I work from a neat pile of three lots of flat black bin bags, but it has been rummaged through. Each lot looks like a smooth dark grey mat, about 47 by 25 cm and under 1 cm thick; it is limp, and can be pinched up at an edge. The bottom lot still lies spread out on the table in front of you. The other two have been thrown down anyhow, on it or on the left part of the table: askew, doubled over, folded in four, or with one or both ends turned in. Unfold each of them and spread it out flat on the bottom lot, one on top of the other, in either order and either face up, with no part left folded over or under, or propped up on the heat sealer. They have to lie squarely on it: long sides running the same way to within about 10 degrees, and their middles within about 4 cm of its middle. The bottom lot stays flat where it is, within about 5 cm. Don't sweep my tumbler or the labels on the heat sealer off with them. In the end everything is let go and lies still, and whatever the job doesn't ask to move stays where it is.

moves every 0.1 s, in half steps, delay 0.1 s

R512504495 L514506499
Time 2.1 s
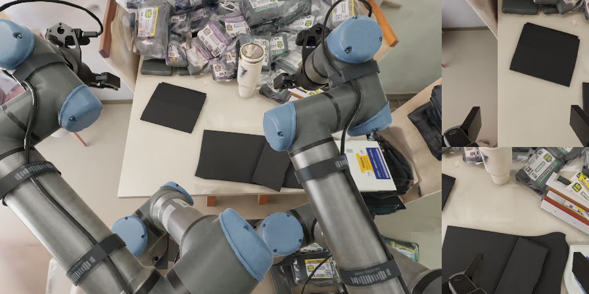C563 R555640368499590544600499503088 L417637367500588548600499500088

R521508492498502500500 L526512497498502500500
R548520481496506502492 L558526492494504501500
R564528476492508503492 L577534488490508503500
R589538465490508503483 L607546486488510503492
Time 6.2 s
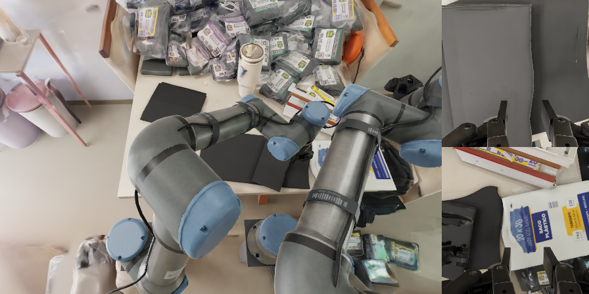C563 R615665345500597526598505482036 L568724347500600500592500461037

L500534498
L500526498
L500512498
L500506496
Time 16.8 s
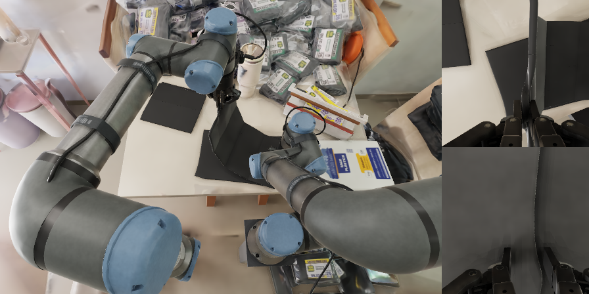C563 R564738349500600499592500461036 L501671375500600501592500461009

R500500500
R500498500
hold
hold
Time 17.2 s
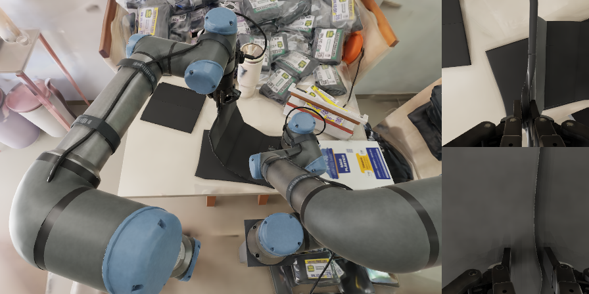C563 R564737349500600499592500461036 L501671375500600501592500461009

R500496500500500500465
R500494500502498500465
R500494500502498500466
R500494498500498500481
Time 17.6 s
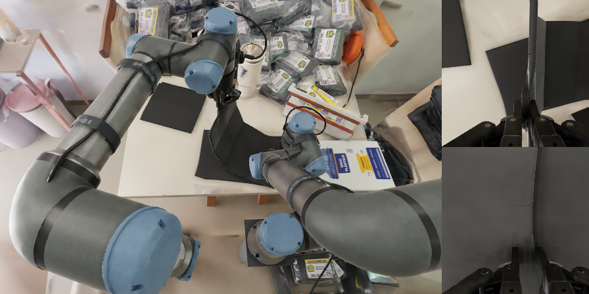C563 R564736349500600500592500462009 L501671375500600501592500461009

R500498498500500500492
R500498500500500500492
R500500502500500500492
hold
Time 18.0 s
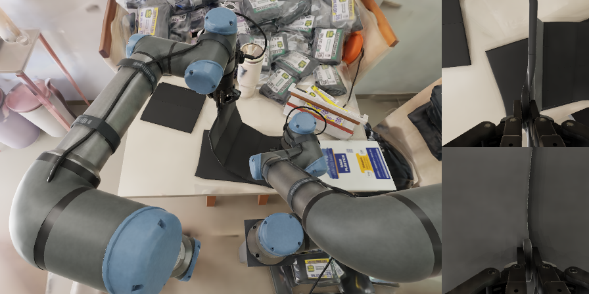C563 R564736349500600500592500462009 L501671375500600501592500461009

hold
hold
R498490502 L494506503
R498482502 L486512505
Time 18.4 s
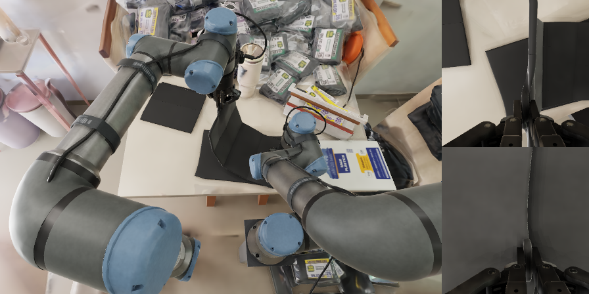C563 R564735349500600499593500462009 L501671375500600501592500461009

R496460502 L469526511498500500492
R494448505 L457536514
R505432510502496500492 L437552516498494500492
R517430512500492500492 L427562513500492500492
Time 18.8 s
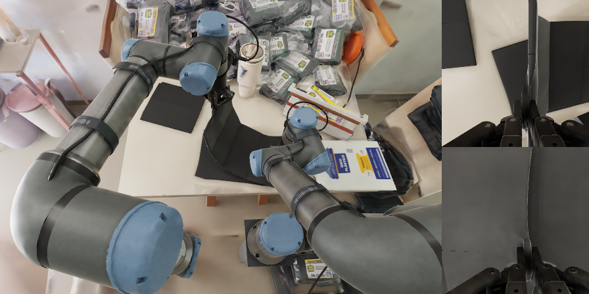C563 R563727350500600499593499463009 L494677378500600500592500462009

R540430514500486500492 L414570508500486500492
R554434515500482500492 L412572503500484500492
R570450517500480500492 L433574490498480500492
R578462520500480500492 L458572480498478500492
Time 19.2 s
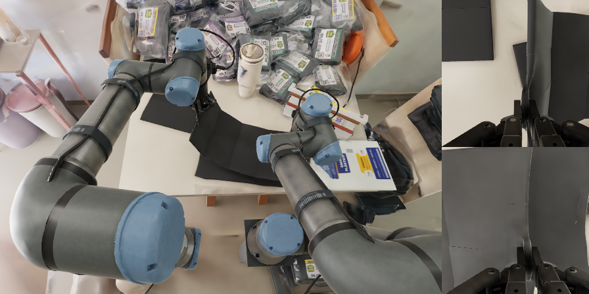C563 R572715353500600500596500473009 L478690379500600500596500471009

R588488520500478500492 L507570465500478500492
R594502519500478500492 L536568456500478502492
R588524516500480500492 L562558452500482502492
R580532514500484500492 L562554454500484502492
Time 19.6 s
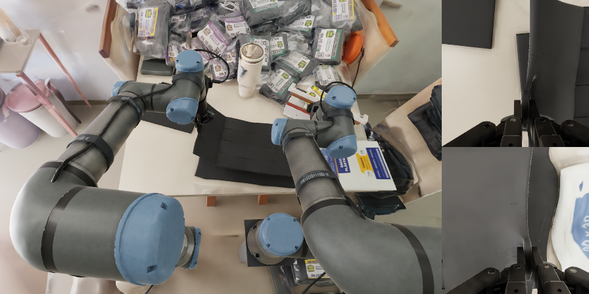C563 R590716356500600500599500487009 L485704371500600499599500486009

R561546506500490500492 L551542465500490500492
R549550503 L540536474500492500492
R532554497 L525526486
R523554494 L519522488
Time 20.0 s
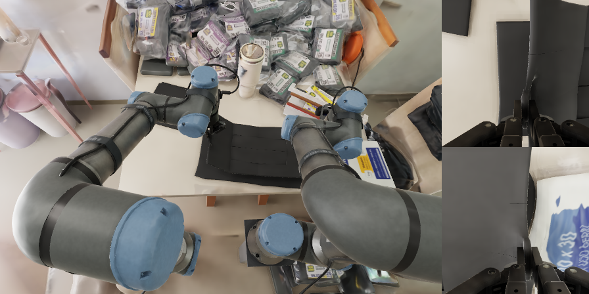C563 R598724357500600500600500491009 L492709367500600500600500491009

R515544492500498500514 L511516493
R511534493500498500506 L507512493
R508516495500500500520 L496510496
R502506498500500500511 L488510497
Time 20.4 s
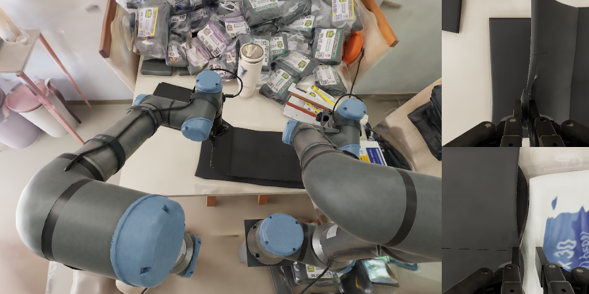C563 R600730356500600500600500491016 L493711366500600500600500491009

R500494498500500500519 L472518501
R500488500500500500507 L462526502
R500480500500500500506 L452542503
R500476502 L448554501
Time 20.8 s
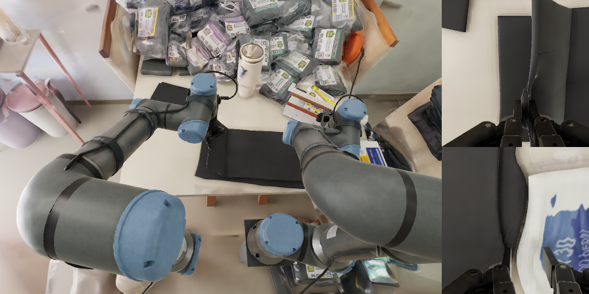C563 R600728356500600500600500491035 L486717367500600500600500491009

R500474500 L452566501
R500474500 L460568500
R500478500 L474560499498500500514
R500480502 L483552496
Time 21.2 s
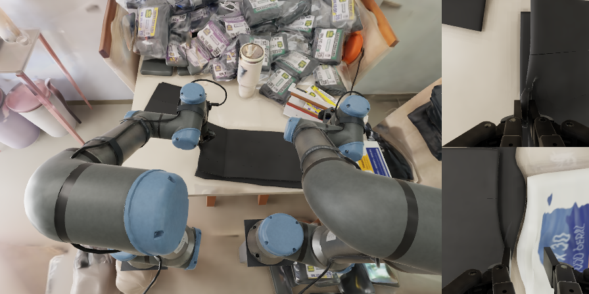C563 R600724356500600500600500491036 L479728367500600500600500491014

R500486502 L491536495498502500517
R500488502 L494526497500500500507
R500494500 L498512498500500500512
R500496500 L498506498500500500510
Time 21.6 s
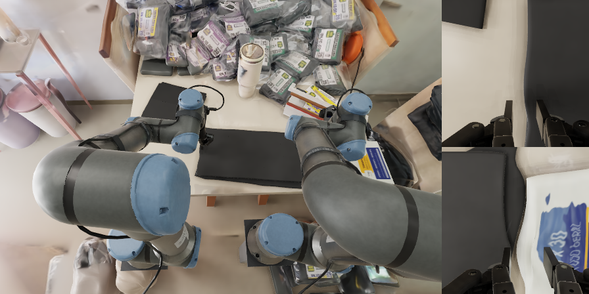C563 R600722356500600500600500491036 L478732367500600500600500491031

L500500498500500500509
hold
hold
hold
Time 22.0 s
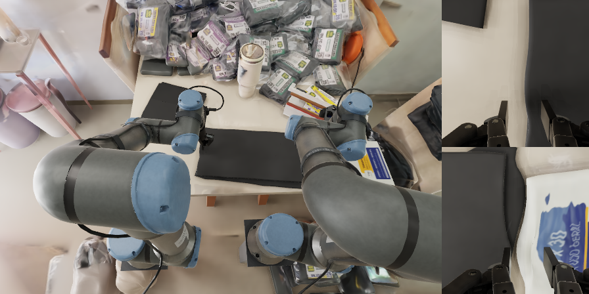C563 R600722356500600500600500491036 L478732367500600500600500491036

hold
R498488502 L500488500
R496478502 L500476500
R480464506500498500500 L497454514500494500500
R467458507500494500500 L492440525500488500500
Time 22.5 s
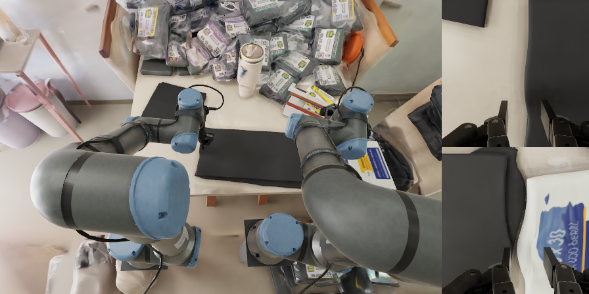C563 R599719356500600500600500492036 L478729367500600499600500491036

R439456516500490500500 L487424550500478500500
R424462520500488500500 L482418562500472500500
R406470523500486500500 L478426581500464500500
R400474524500484500500 L474438587500458500500
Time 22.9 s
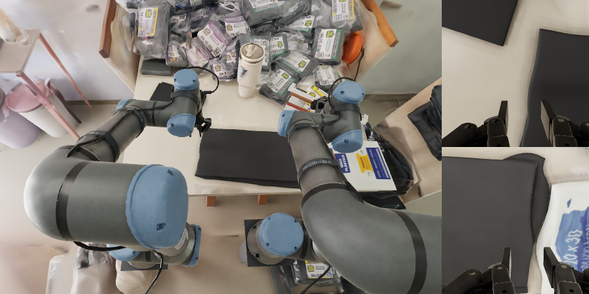C563 R586711359500600500600500499036 L475714378500600499600500508036

R396478526500482500500 L473460597500452502500
R396478524500482500500 L473472599500448502500
R396478526500484500500 L472486603500446500500
R396476526500484500500 L470492605500444500500
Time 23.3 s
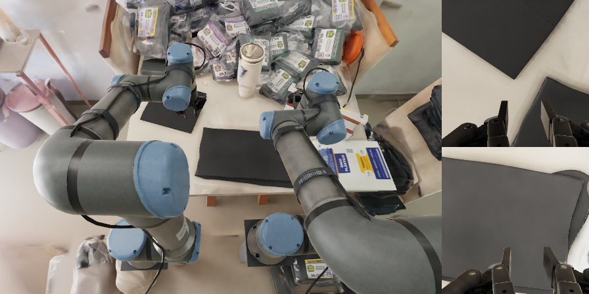C563 R565707365500600500599500512036 L469708398500600500590500544036

R396478526500484500500 L470496605500444500500
R396476524500482500500 L470496605500444500500
R396478524500484500500 L470496605500444500500
R396478526500484500500 L470498605500442500500
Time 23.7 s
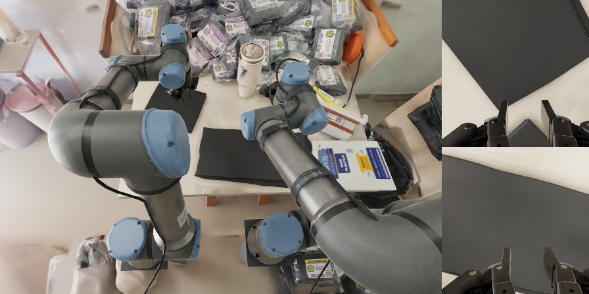C563 R548703369500600500598500521036 L464707416500600500572500570036

R396480526500484500500 L470498603500444500500
R396478524500482500500 L470498603500444500500
R408480521500484500500 L473508597500452500500
R418484520500486500500 L475520591498458500500
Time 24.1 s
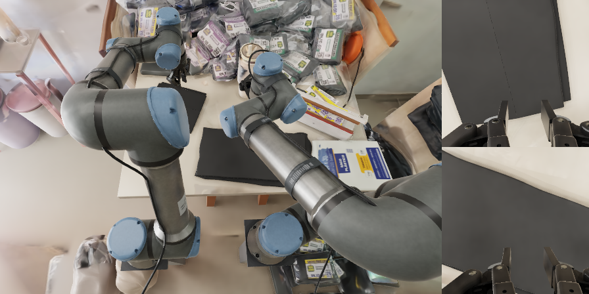C563 R527698374500600500595500533036 L459707437500600500541500591036

R443490516500492500500 L477540575498474500500
R459494510500494500500 L480552564500482500500
R482496504 L485560548500494500500
R492500501 L488558541
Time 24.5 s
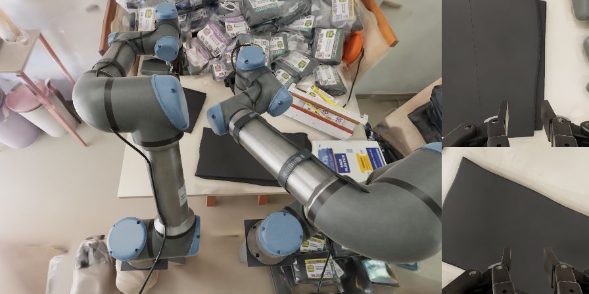C563 R520697375500600500593500536036 L455715447500600500531500595036

L493544529
L494530521
L497514510
L498508504
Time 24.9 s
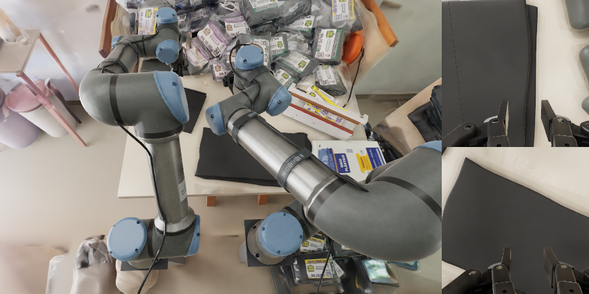C563 R520697375500600500593500536036 L454721451500600500531500595036

hold
hold
L500516500
L500530498
L498554496500498500500
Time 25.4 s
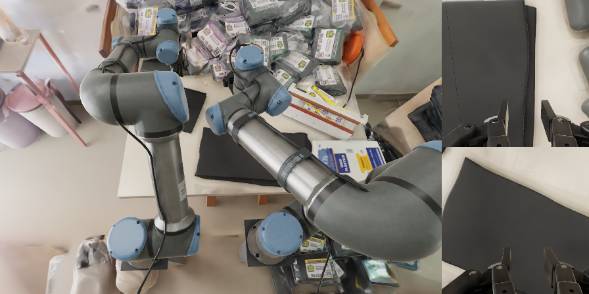C563 R521697375500600500593500536036 L454723451500600500531500595036

L497568494
L497568494
L498556496
L498538498
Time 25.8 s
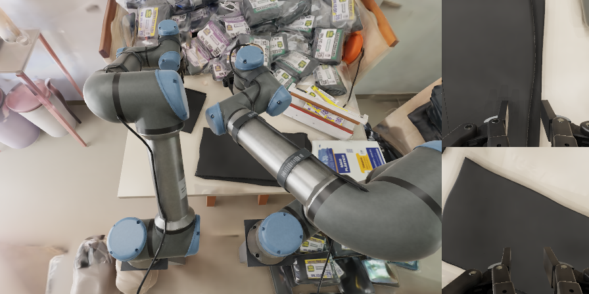C563 R521697375500600500593500536036 L454735450500600500530500595036

L500528498
L500514498500498500465
L500508498500498500465
L500502498500498500467
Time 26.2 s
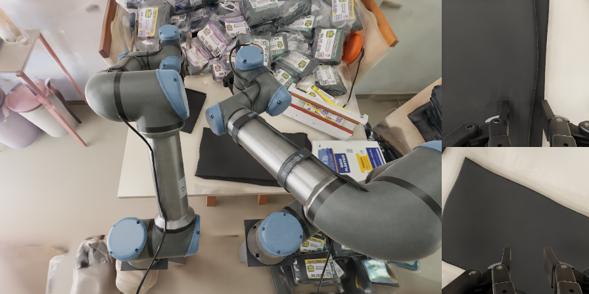C563 R521697375500600500593500536036 L454737450500600500529500596014

L500500500498500500483
L500500500498500500490
L500500500500500500490
L500502500500500500490
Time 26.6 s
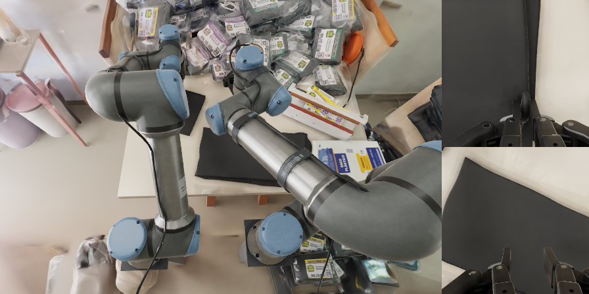C563 R521697375500600500593500536036 L454737450500600500529500596010

hold
hold
hold
hold
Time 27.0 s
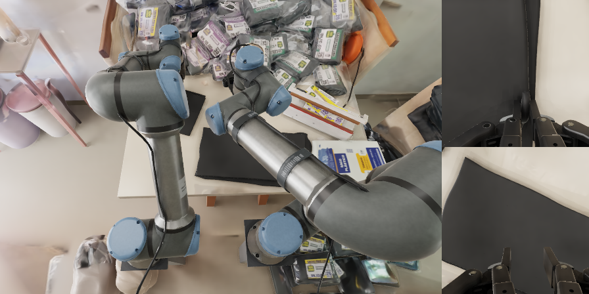C563 R521697375500600500593500536036 L454737450500600500529500596010

L500492498
L500484496
L497462490
L496446484
L491422473502504500490
L490412463502508500490
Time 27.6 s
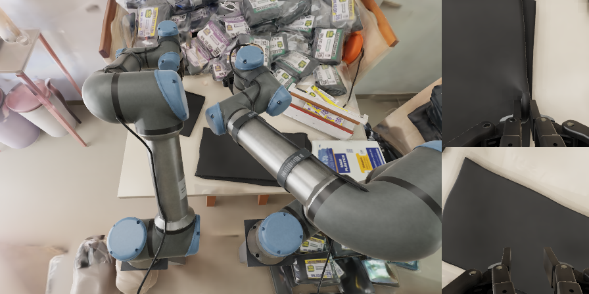C563 R521697375500600500593500536036 L453729448500600500530500595010

R491502511500498500500 L487398449502514500491
R482504524500496500500 L486394441500516500491
R461506552500490500500 L481394430500518500492
R446510570500488500500 L477396424500518500492
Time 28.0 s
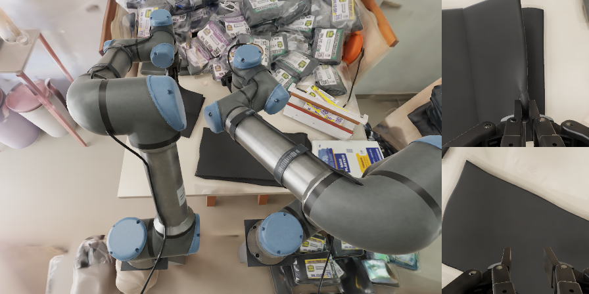C563 R518698379500600500592500538036 L451710437500600500539500592009

R429514593500484500500 L466404417500520500492
R422518604500482500500 L457410414500520500492
R415518613500478500500 L447422409500520500492
R415520613500478500500 L441428407500520500492
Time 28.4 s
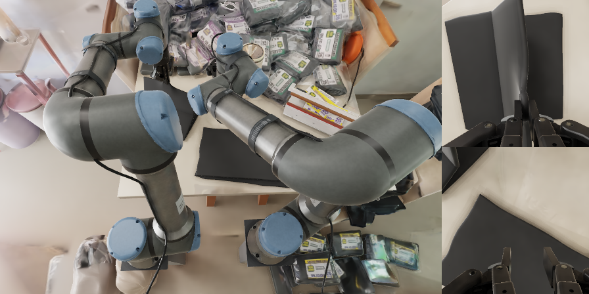C563 R504701398500600500588500548036 L444694422500600500551500586009

R415518613500480500500 L431440406502520500492
R415520613500480500500 L425448407502520500492
R414520611500480500500 L417466410500518500492
R416522609500480500500 L411476412500518500492
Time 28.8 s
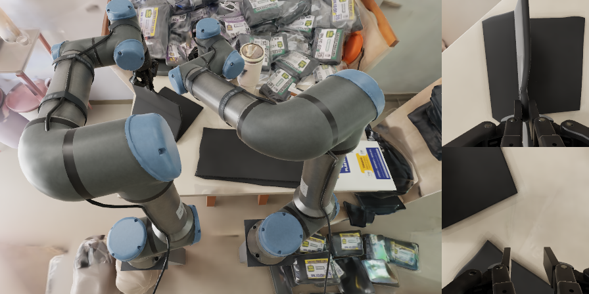C563 R489705419500600500581500559036 L430684405500600500561500579009

R419528598500482500500 L403494417500518500492
R424534588500484500500 L400506419500518500492
R430548565500490500500 L409518435500516502492
R437558550500494500500 L418524444500514502492
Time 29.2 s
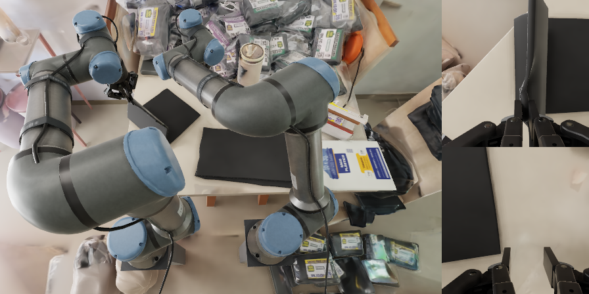C563 R475711435500600500574500567036 L412685390500600500570500572009

R447560531 L442520461502510500492
R454556523 L457514472500508500492
R469540511 L483504488
R477528508 L493500495
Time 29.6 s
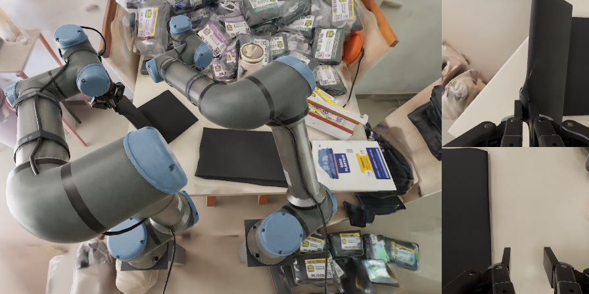C563 R466722440500600500574500567036 L404688384500600500574500568009

R488512505
R492504503
hold
hold
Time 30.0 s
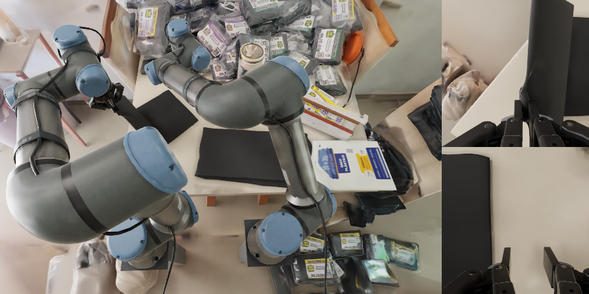C563 R465723440500600500574500568036 L404688384499600500574500568009

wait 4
R491508491
R484516483
R471532469
R464540461
R460546456
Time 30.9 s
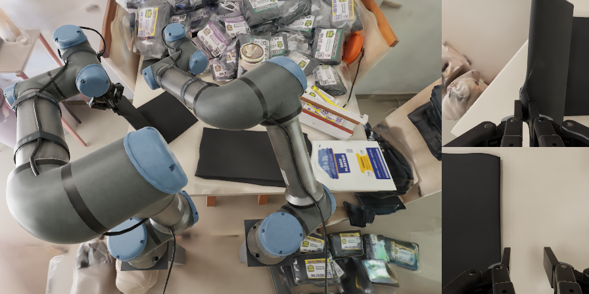C563 R460728436500600500574500568036 L404688384499600500574500568009

R462546458
R475546470
R484544481
R497536492
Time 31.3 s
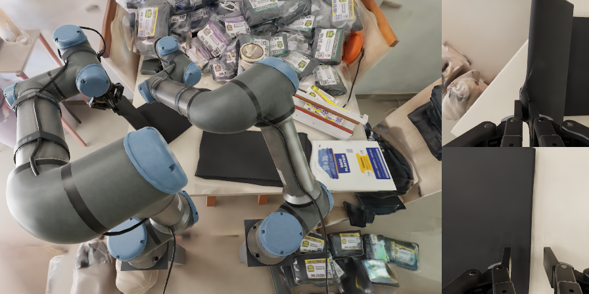C563 R455736430500600500574500568036 L404688384499600500574500568009

R500528496
R502514498500500500465
R502508500500500500465
R502502498500500500466
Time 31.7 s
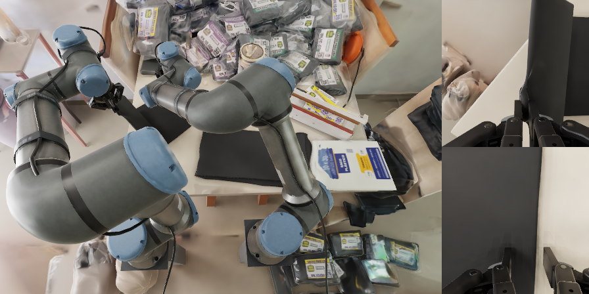C563 R455739430500600500574500568014 L404688384499600500574500568008

R502498500500500500483
R502500500498500500491
R502500500498500500491
R500500500500500500491
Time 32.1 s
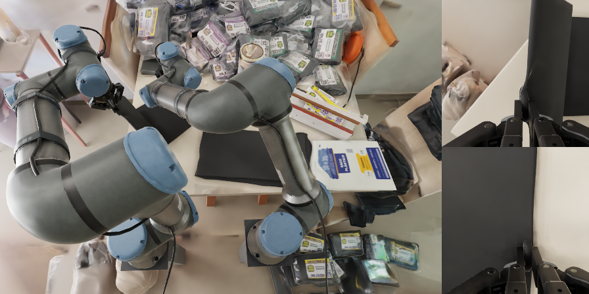C563 R455739430500600499574500567010 L404688384500600500574500568008

hold
hold
hold
R500490498 L496502496
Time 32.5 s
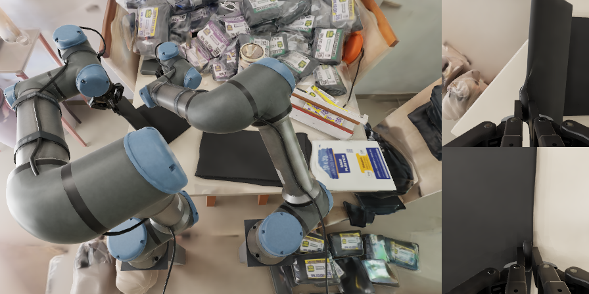C563 R455739430500600500574500568010 L404688384500600500574500568008

R498480498 L491502493
R498460496 L480504484
R497444494 L476506478
R515428490500504500491 L469508469500504500492
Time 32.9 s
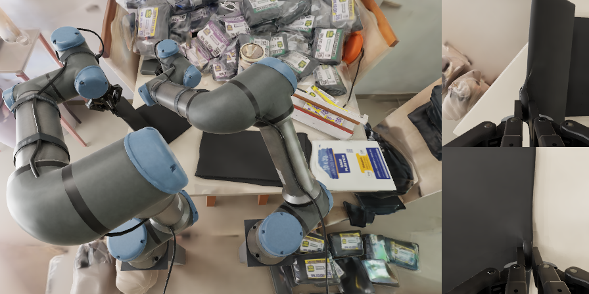C563 R455732429500600500574500567010 L401689381500600500574500567008

R535424489500508500491 L466510465500508500492
R569424485500514500491 L465510455502512500492
R591430481500516500491 L467510451502514500492
R608436473500518500491 L475510446500518500492
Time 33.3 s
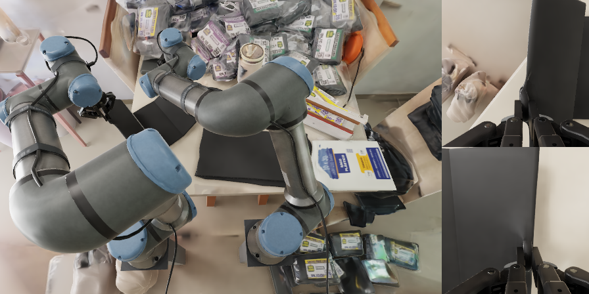C563 R467718426500600499579500561010 L395691373500600501579500561008

R611442467502520500491 L481510448500520500493
R614454457502520500491 L503510451500520500493
R616466449502520500491 L522510458500518500493
R614484437500518500491 L551512469500518500493
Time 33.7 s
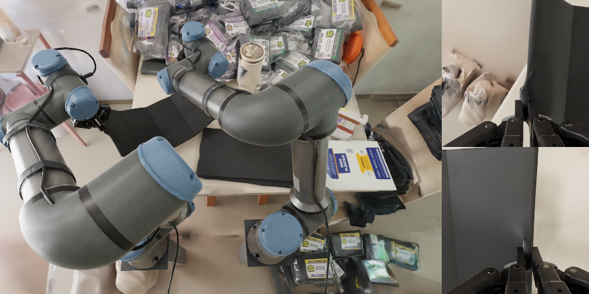C563 R486711418501600500585500552010 L395693365500600501585500552007

R616494428500518500491 L568512475500518500493
R613502427500518500491 L581512484500518500500
R615502426502520500492 L583512488500518500500
R500500500500500500492 L500500500500500500500
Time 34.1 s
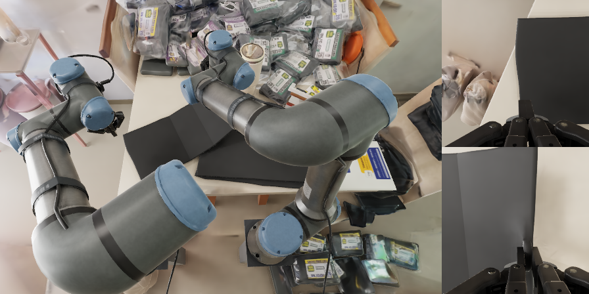C563 R507711405500600500591500542010 L409695361500600501591500542001

R500500500500500500491 L500500500500500500500
R485502508 L490498501
R532502479 L524504498
hold
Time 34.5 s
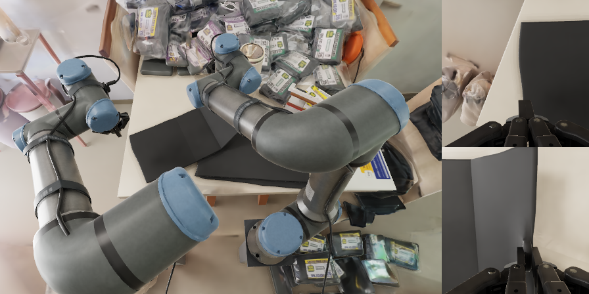C563 R507711405500600499591500542009 L409695361500600501591500542001

hold
hold
hold
L500514500500500500535
L502528498500500500535
